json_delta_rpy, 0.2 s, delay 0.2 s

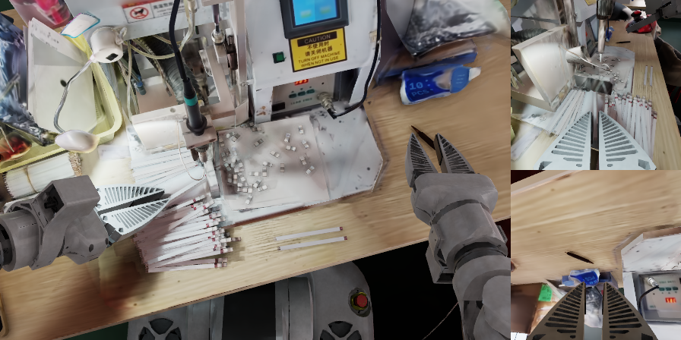R 592 -269 60, 84 -1 -55, 1 100 0, 30. L 510 139 25, 42 -64 -64, -84 -55 0, 10. Camera 285 -12 798, 33 0 -94, 1 -100 0

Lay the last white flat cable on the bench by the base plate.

{"right": {"grip": 0.26}, "left": {"position": {"x": 2.0, "y": -2.5, "z": -1.0}}}
